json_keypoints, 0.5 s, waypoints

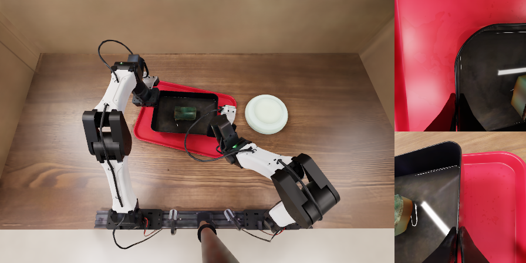R 376 -54 68, 77 13 -63, -6 -96 -27, 5. L 446 202 61, 1 -25 -97, -10 -96 25, 3. Camera 29 20 866, 35 0 -94, 0 -100 0
{"right": {"points": [284.2, -69.5, 143.3, 376.9, -41.9, 71.3, 375.5, -65.8, 64.5]}, "left": {"points": [444.3, 232.2, 177.1, 444.7, 191.0, 63.9, 447.0, 212.9, 58.2]}}

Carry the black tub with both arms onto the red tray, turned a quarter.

{"right": {"points": [281.2, -69.9, 118.3, 373.6, -51.3, 43.3, 372.0, -70.9, 39.2]}, "left": {"points": [441.9, 229.6, 156.2, 437.2, 192.5, 41.8, 438.7, 211.9, 37.2]}}
